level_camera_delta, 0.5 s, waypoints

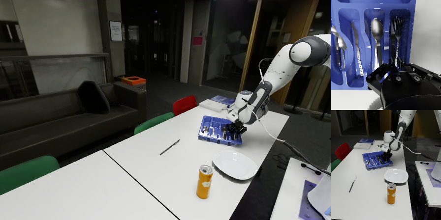R 498 605 974, 7 98 18, 96 -2 -29, 18. Camera 638, 1 40 92, 100 -3 0

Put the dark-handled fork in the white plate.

R499514500501500500499
